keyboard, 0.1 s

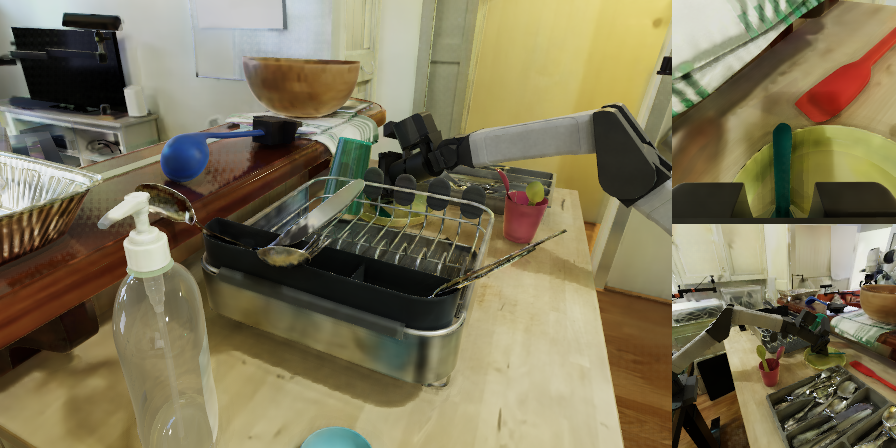R 98 363 852, -45 52 72, 89 26 37, 10. Camera 380, 1 44 90, 100 -2 0

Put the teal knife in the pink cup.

> d1 r12 x10
